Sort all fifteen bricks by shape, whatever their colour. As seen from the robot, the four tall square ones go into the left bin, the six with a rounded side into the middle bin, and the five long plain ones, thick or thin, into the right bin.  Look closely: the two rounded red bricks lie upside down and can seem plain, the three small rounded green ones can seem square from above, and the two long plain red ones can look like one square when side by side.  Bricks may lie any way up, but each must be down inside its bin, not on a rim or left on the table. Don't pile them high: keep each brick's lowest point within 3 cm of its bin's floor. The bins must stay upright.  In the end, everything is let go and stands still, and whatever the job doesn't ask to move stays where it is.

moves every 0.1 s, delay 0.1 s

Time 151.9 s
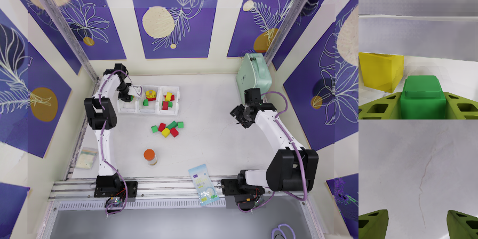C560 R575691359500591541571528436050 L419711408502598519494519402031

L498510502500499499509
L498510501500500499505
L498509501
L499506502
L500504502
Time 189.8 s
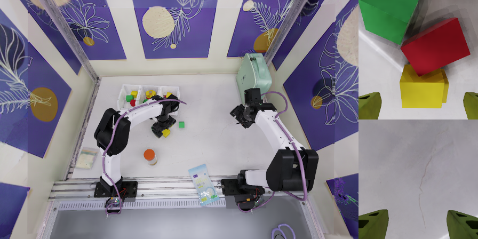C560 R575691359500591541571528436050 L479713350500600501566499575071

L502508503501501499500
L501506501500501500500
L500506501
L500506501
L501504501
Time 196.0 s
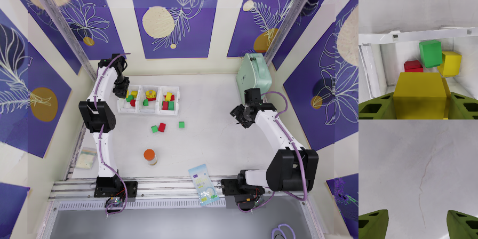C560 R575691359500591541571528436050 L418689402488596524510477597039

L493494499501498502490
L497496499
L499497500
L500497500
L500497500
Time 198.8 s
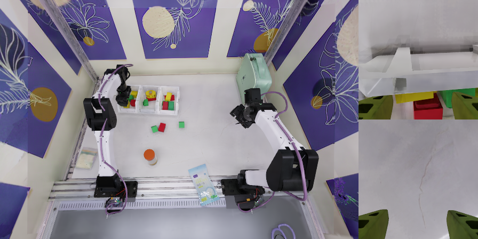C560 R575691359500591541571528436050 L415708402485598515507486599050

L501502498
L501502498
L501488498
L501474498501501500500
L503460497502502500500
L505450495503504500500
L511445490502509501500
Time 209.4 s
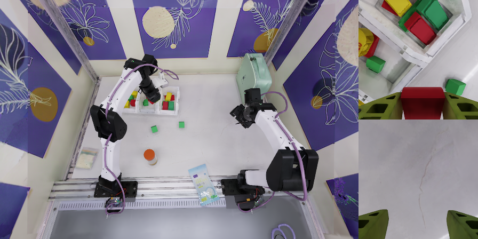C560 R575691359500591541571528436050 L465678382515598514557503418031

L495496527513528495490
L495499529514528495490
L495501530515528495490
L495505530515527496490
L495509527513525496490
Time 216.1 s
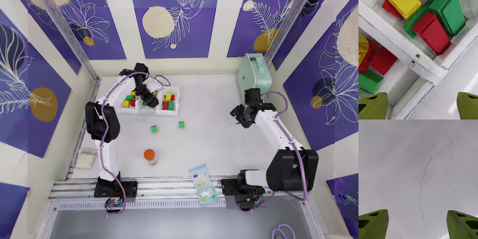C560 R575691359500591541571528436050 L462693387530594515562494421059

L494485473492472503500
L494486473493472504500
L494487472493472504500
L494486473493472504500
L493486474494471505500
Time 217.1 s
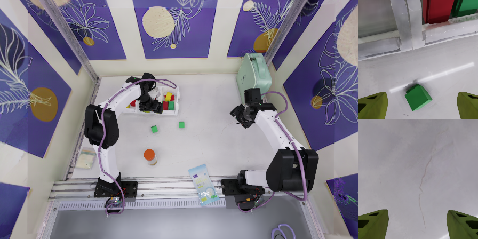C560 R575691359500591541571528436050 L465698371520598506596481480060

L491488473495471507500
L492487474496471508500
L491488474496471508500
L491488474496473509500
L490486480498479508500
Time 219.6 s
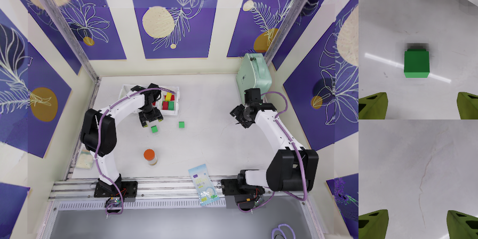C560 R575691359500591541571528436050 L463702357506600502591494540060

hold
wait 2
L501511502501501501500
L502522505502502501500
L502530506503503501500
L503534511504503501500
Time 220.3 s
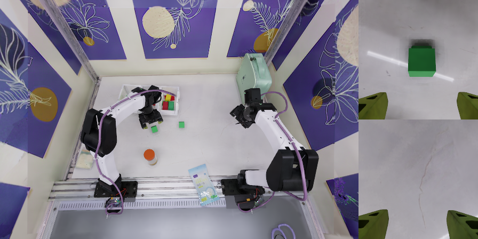C560 R575691359500591541571528436050 L462705355505600499592496540060

L503538513504502500500
L504541513504502500500
L503535510502502501500
L502525508501502501500
L503515509500502501500
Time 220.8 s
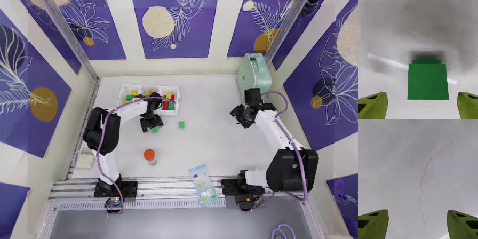C560 R575691359500591541571528436050 L462715355504600500592497539060

L501512506
L501512506
L501511506
L501511506
L501511506
L501511506
L501511506
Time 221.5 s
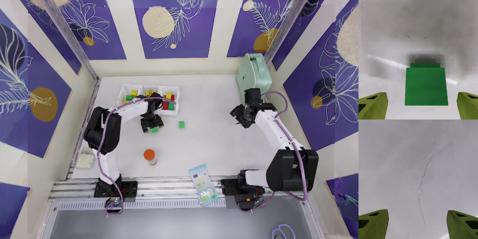C560 R575691359500591541571528436050 L462716355503600500592497538060

L501509506500501501493
L502504507501500500493
L502499507502500500486
L503497506502500499486
L502497505502500499486
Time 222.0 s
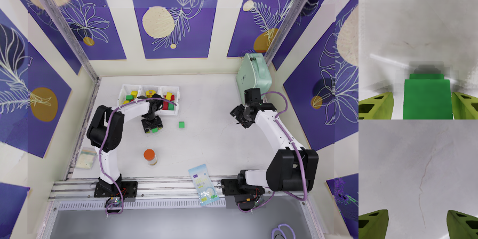C560 R575691359500591541571528436050 L462719355502600499593499537046

L501499502501500500486
L500499501500500500486
L500499500500500500486
L500499499500500500486
L500500498499500500493
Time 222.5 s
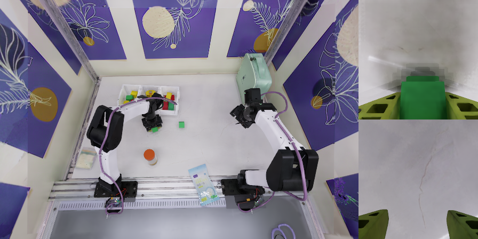C560 R575691359500591541571528436050 L462718357503600500593498537031

L500500499499500500493
L499486499499500500493
L499472499
L499461497
L497454493
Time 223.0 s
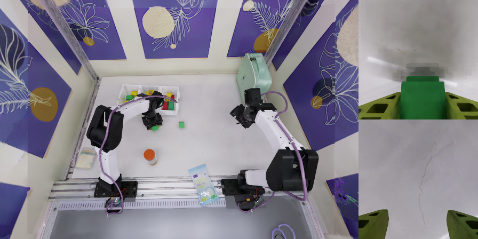C560 R575691359500591541571528436050 L463715358503600501593497537031

L495450490
L494445489
L493447497501494500490
L491451504503488500490
L488463512504481500490
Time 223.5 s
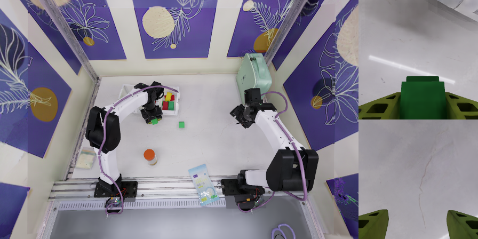C560 R575691359500591541571528436050 L465700361503600502593496538031

L487473517505476500490
L484482522505472499490
L484490525504470499490
L486495527504469498490
L487498528503469498490
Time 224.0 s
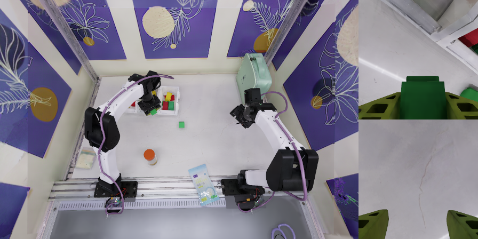C560 R575691359500591541571528436050 L463691371505599513581489558031

L488498529504470497490
L488496532506470496490
L488497532506469495490
L488498535507469494490
L489500537508469493490
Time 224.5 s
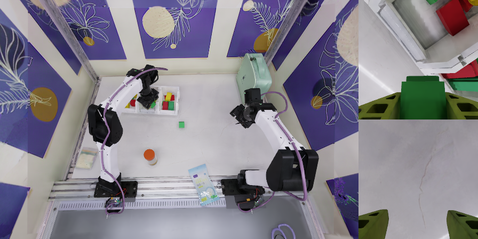C560 R575691359500591541571528436050 L460689382503598520558482580031

L490501538508470493490
L490500536508471493490
L492499534508474493490
L491499529507477494490
L492500522505483495490
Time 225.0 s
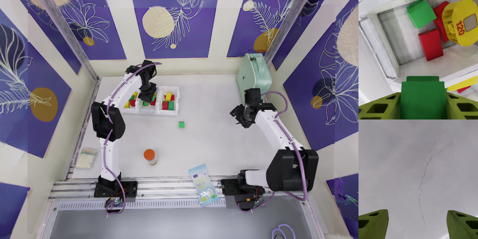C560 R575691359500591541571528436050 L458690393503596528531473591031

L492500519505485496490
L492500517504487496490
L493500518504487496490
L493500519505488496490
L493500518504488496490
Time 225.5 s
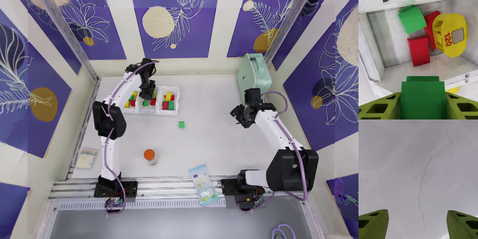C560 R575691359500591541571528436050 L457690398503595532518468593031

L492500518504488496490
L492500517504489497490
L492501512503491498490
L493501509503493498490
L494500509502494499490
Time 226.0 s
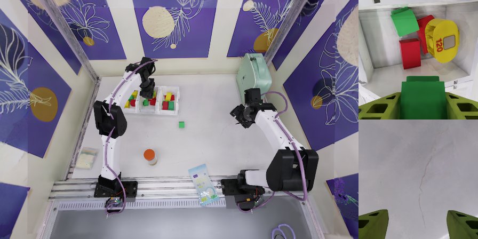C560 R575691359500591541571528436050 L457690401503594534510466594031

L494500508502495499490
L493501507502495499490
L494502505501496499490
L495502504
L498502501
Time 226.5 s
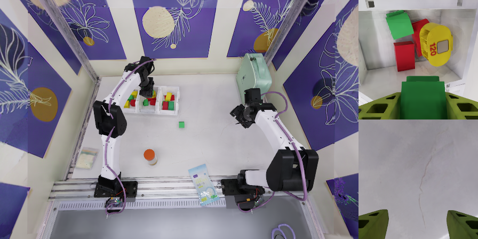C560 R575691359500591541571528436050 L455689403502593536505464593031

L500503500
L501503499
L501503499
L501503498
L501503498
L501503498
L500503498
L501502498
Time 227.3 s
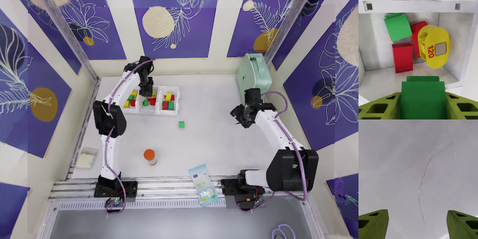C560 R575691359500591541571528436050 L455689404502593536504464593031

hold
hold
hold
L501512502
L501523505
L501534505
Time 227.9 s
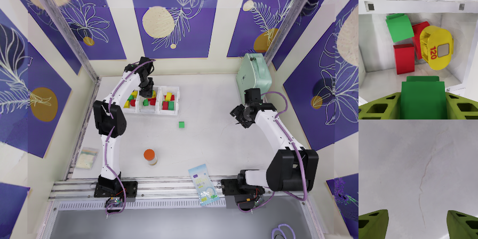C560 R575691359500591541571528436050 L455691403502594535504465593031

L501535506
L502534506
L502532508504501499490
L503523509505501499490
L503515509504501499490
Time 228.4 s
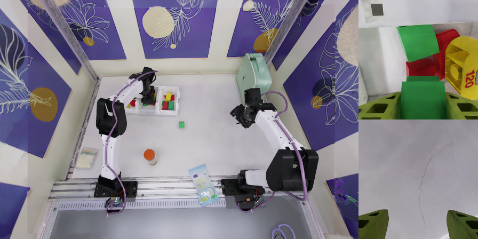C560 R575691359500591541571528436050 L454707402501595532505468594031

L503505509504501499490
L503499507504501499490
L502498504
L501498502
L501497502501501500514
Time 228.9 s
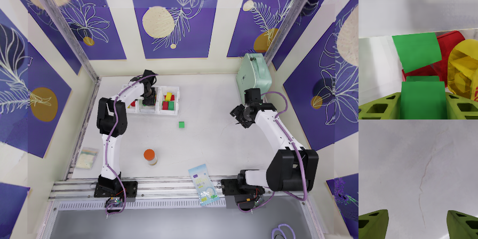C560 R575691359500591541571528436050 L455710404502594535504465593031

L501497501501501500508
L501498501501501500505
L500498501
L500498500
L500498500
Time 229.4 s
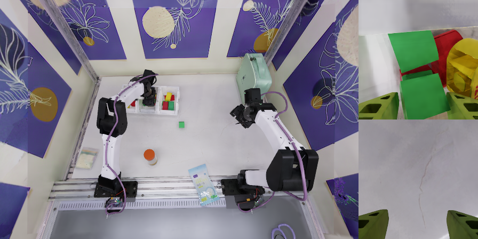C560 R575691359500591541571528436050 L455710404502593536504464593040

L500498499
L500483499
L500469499
L500455500
L500443502
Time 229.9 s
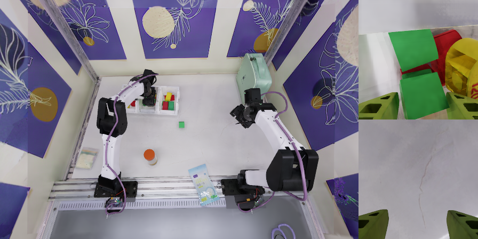C560 R575691359500591541571528436050 L455708404502593536505464593039

L504442495500503501500
L506447486497507503500
L513458476495513506500
L520465469494519509500
L526476463493523511500
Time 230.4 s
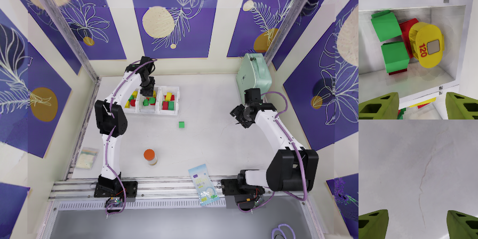C560 R575691359500591541571528436050 L457689406503592539512461591039

L528478462494526511500
L525483465495526511521
L523484467497526511521
L523487469498526510512
L524490469499526509500
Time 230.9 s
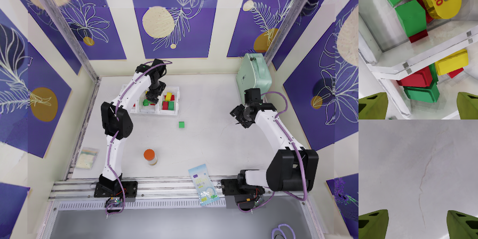C560 R575691359500591541571528436050 L470689394503595530545472585059

L523494467498526509500
L523494468499526508500
L524492471500527507500
L524492472501527507500
L525491474501527506500
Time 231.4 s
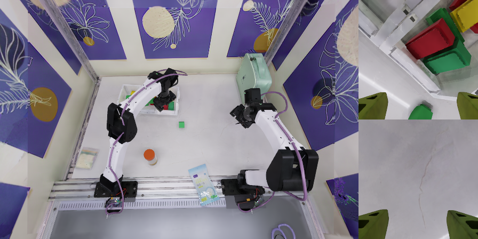C560 R575691359500591541571528436050 L481695382501598522573485567060

L526492474501527505500
L527492476501527504500
L526494475501527504500
L525495477501525504500
L522495479501523504500
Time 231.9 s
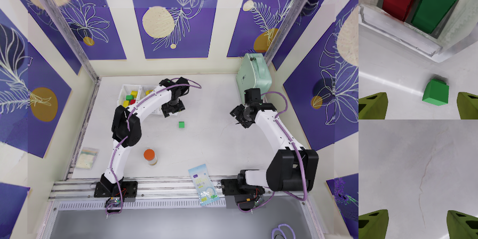C560 R575691359500591541571528436050 L492699371500598518592493538060

L519494484501519503500
L513497488501515502500
L509500491501512502500
L507502492500509502500
L507500493500507501500
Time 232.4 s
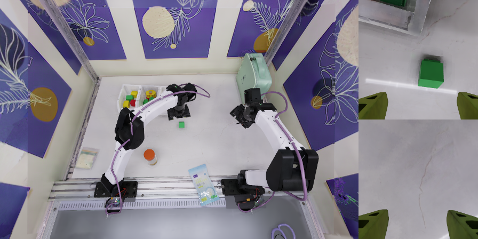C560 R575691359500591541571528436050 L498701365501599517598496517060

L508500494501507501500
L507502494500506501500
L507504493500506501500
L507504494500505501500
L505503495500504501500
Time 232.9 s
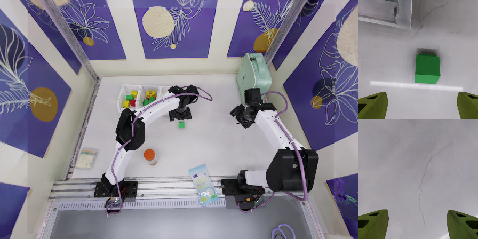C560 R575691359500591541571528436050 L500702363501599516599497510060

L504500496
L502500497
L501500497
L501500497
L501500497
L501500498
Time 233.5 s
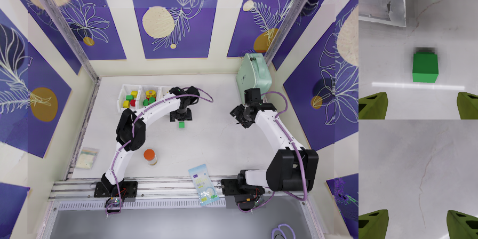C560 R575691359500591541571528436050 L501703363501599516600497507060

hold
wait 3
L504508505501501499500
L507517510503503498500
L507527510503504498500
L506535509502504499500
